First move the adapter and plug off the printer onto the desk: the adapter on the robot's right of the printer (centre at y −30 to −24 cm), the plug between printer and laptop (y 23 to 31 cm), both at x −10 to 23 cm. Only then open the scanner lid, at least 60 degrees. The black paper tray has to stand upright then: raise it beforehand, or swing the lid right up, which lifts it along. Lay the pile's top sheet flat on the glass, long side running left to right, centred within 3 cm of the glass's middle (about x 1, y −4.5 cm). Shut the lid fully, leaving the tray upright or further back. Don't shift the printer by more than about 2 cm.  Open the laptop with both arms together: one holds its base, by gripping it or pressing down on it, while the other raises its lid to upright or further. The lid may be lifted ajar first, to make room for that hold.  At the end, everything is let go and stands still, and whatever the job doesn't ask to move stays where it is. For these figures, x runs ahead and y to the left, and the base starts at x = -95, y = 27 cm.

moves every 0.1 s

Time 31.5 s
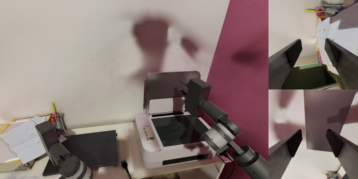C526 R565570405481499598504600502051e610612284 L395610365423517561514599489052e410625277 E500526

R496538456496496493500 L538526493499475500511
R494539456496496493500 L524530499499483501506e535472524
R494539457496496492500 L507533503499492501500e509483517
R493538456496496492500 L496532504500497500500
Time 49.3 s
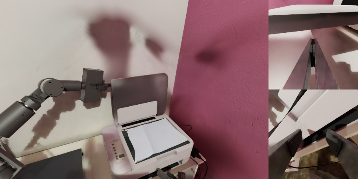C525 R532643338452535581577561520051e625629239 L471571414569527567481596480000e393580306 E500526

hold
hold
hold
L502499496
L504498492500501501500
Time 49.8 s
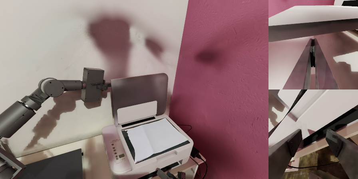C525 R532643338452535581577561520051e625629239 L473570412569527567481596481000e393580306 E500526

L507497483499502502500
L510497476498503502500
L512498469497504503500
L515499463496504504500
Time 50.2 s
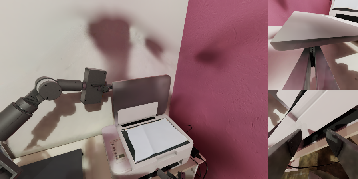C525 R532643338452535581577561520051e625629239 L478569401571532562476595478000e391582306 E500526

L517503458496505505500e503508498
L518507455496506506500e505509498
L518513456496506506500
L518515457496507506500
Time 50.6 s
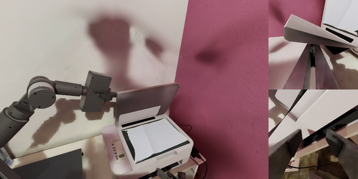C525 R532643338452535581577561520051e625629239 L485572382573542554466591476000e392585305 E500526

L517519458495507506500
L516523459496506506500
L516528462496506506500
L515532465496507506500
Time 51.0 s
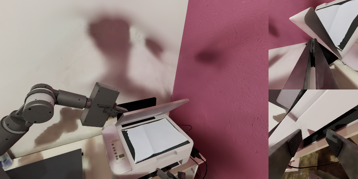C525 R532643338452535581577561520051e625629239 L492583364574552543455586474000e392588304 E500526

L513534468497506506500
L512535471497506506500
L510535476497506506500
L508534480497505505500
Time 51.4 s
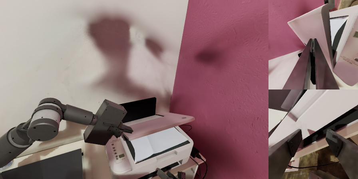C525 R532643338452535581577561520051e625629239 L497598353572560534446580474000e394593302 E500526

L507535483497505505500
L506535486498505505500
L504533489498504505500e508516493
L503531491498504504500e510516492
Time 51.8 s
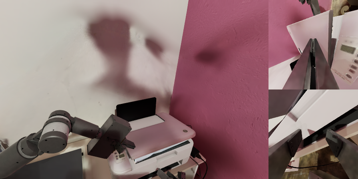C525 R532643338452535581577561520051e625629239 L500613346570567527438575477000e396599300 E500526

L503527493498504503500
L502524495499503503500
L502519497499502503500
L501515498499502502500e508509495
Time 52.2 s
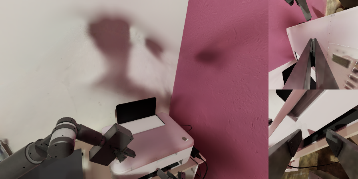C525 R532643338452535581577561520051e625629239 L500623345568570523434571477000e397602298 E500526

L500509499e508510494
L500507499
L500503500
hold
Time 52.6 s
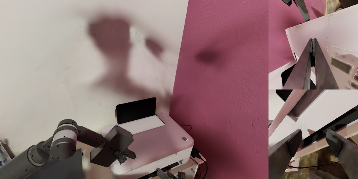C525 R532643338452535581577561520051e625629239 L501625345568570522434572478000e399605297 E500526

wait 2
L498493499
L497487498
L490480509501492500514
L484474521502484499510
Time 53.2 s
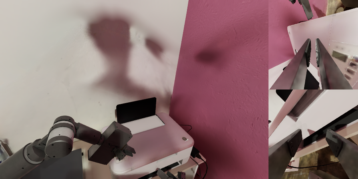C525 R532643338452535581577561520051e625629239 L498619347566570528436572473010e399604297 E500526

L481479530504478498516
L480486534505475498513e511512493
L476492532505474498516e513516490
L474495528505474497512
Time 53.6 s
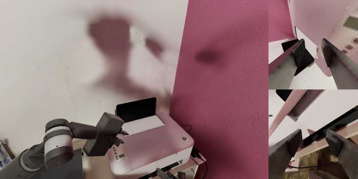C525 R532643338452535581577561520051e625629239 L487613361552565556452576456035e402607295 E500526

L469500524505475497512
L464503521505474497509
L458507516505474498510
L455510512505474498508e509523478
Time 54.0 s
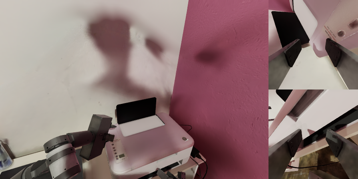C525 R532643338452535581577561520051e625629239 L471615369528558577475581448052e403615289 E500526

L453518510504474497508e510526473
L453523507504474497506
L459534502504478498500
L464542499503482499500
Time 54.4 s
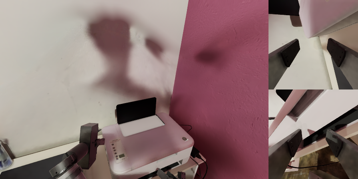C525 R532643338452535581577561520051e625629239 L455624372504553585496585447058e405624279 E500526

L471548496502486499500
L476550494502489499500e500521463
L484536495501492500500e505516470
L489526496500494500500
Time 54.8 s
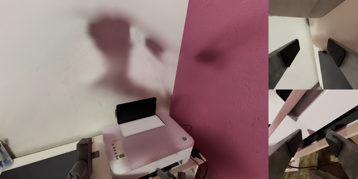C525 R532643338452535581577561520051e625629239 L443645370487550585507586450058e404632265 E500526

L495511499
L499503499
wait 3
B496501506
B492502511
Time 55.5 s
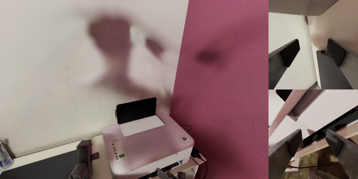C525 R532643338452535581577561520051e625629239 L442647370486550585507586450058e404632264 E500526

B488503516
B485504519
B484504520
B483504521
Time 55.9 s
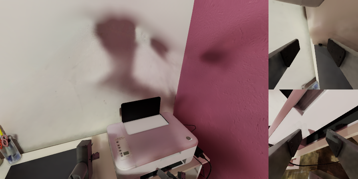C526 R531645336453535581577561519051e623631236 L442648369488550586507586450058e402634264 E500526

B483505521
B483505521
B483505521
B483505521
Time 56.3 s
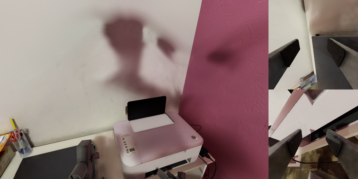C525 R533643339453535581577561519051e625629239 L443646370487550585507586450058e405632265 E500526

B483505521
B483505520
B483504520
B484504521
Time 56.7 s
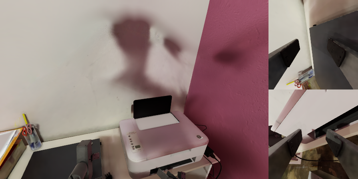C526 R532647338452535580577561520051e625633240 L442650369486550585508586450058e404636263 E500526

B484504521
B484505521
B483505521
B483505521
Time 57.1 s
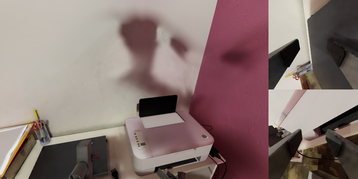C526 R531643335452535581577561520051e624629236 L441646366486550585507586450058e403632261 E500526

B483505521
B483505521
B484505520
B484505520
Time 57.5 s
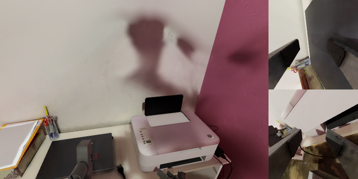C525 R535640341452535580577561520051e629626243 L445643371486550585508586450058e408629266 E500526

B484505520
B483505521
B483505521
B483505521
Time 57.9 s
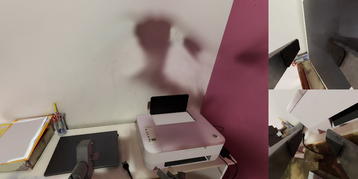C526 R534641339452535581577561520051e627627240 L444644370486550585508586450058e407630264 E500526

B483505521
B483504521
B484504521
B484505521
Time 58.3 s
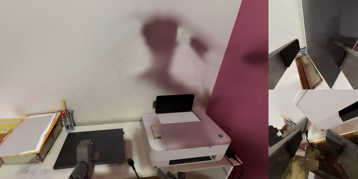C526 R531643338452535581577561520051e624629239 L441646369486550585507586450058e403632264 E500526

B484505521
B484505521
B483505520
B483505520
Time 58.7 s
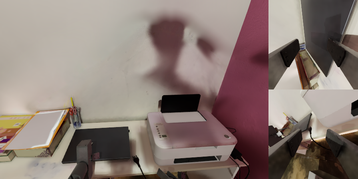C526 R529644334453535581577561519051e621630235 L439647366487550585507586450058e401633261 E500526

B483505520
B483505521
B484505521
B488504515
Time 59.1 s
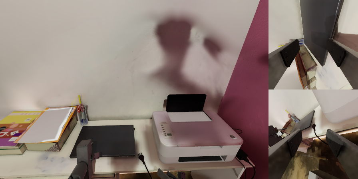C526 R531647336454535582577561518051e622633236 L442650369488550586507586450058e402636264 E500526

B492503509
hold
hold
hold
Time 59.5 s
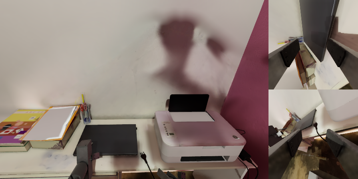C526 R533645338452535581577561520051e626631239 L444648369486550585507586450058e405634264 E500526

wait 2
L501504502500503500500
L502509505500505500500
L503517508500507500500
L504522511500509500500e488502494
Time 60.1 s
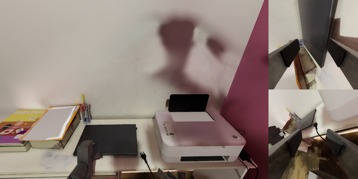C526 R533645338452535581577561520051e626631239 L445652372494549587503587451058e401634263 E500526

L502515509500505500500e497502495
L500507506
L500502503
hold
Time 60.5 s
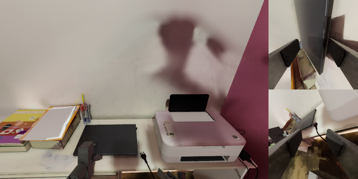C526 R533645338452535581577561520051e626631239 L445656374496550587502587450058e400634262 E500526

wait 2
L500500501
L500500502
L500500503
L500500503
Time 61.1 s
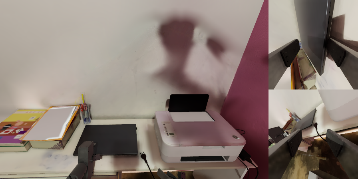C526 R533645338452535581577561520051e626631239 L445656375496550587501587450058e400634263 E500526

L499500503
L500500503
L500499503
L500500500
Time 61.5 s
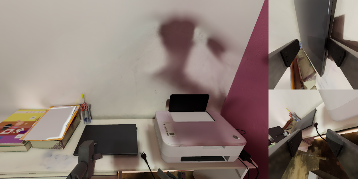C526 R533645338452535581577561520051e626631239 L445656376496550587502587450058e400634264 E500526

L500500500
hold
L500499500
L500499499
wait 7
L500500501
L500499502
hold
hold
hold
hold
R492500505500500500495
